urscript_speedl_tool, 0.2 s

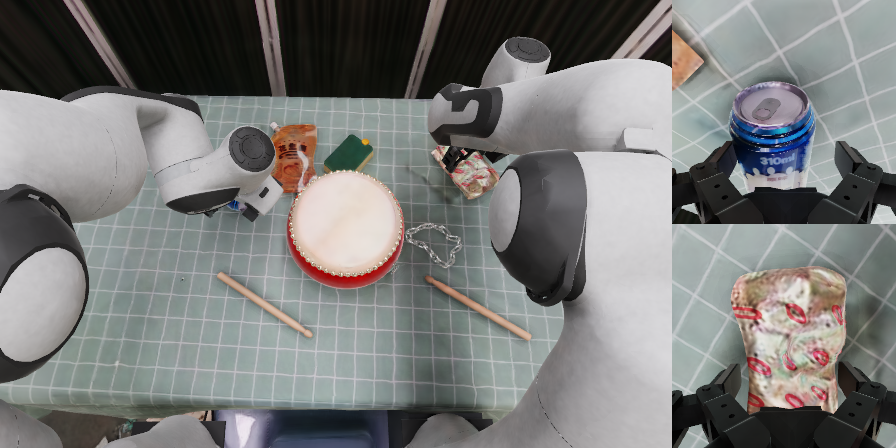R 303 821 481, 1 100 -2, -85 0 -53, 85. L -236 811 393, -36 90 23, -55 -1 -84, 85. Camera 854, 1 93 36, 100 -1 0

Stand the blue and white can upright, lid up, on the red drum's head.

speedl(in_tool([0.000, -0.001, 0.009, 0.01, -0.01, 0.00]), a=5) # right
rq_move(0) # right
speedl(in_tool([0.002, -0.002, 0.001, 0.00, 0.00, 0.00]), a=5) # left
rq_move(0) # left
